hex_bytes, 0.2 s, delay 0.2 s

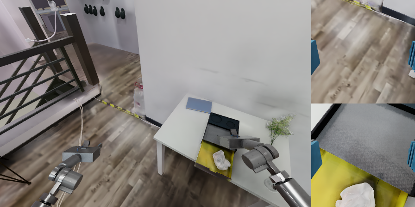R 385 672 433, -1 74 67, 100 0 1, 74. L -380 711 416, -1 65 76, 100 4 -2, 74. Base. Camera 831, -1 68 74, 100 2 0

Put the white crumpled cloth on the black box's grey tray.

61C8507E781569D7C2000800800800800800800000800800800
